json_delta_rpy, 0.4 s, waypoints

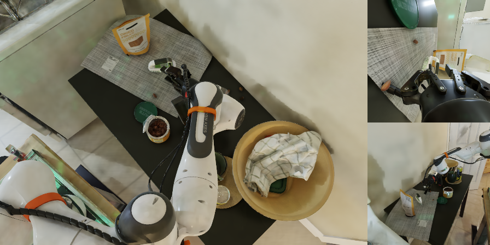R 593 71 77, 2 94 -34, 1 34 94, 48. Camera 242 -311 1104, 23 20 -95, 64 -77 0

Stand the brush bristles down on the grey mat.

{"arm": {"position": {"x": -10.0, "y": 0.9, "z": 4.7}, "rotation": {"roll": 0.6, "pitch": -0.3, "yaw": 1.3}}}
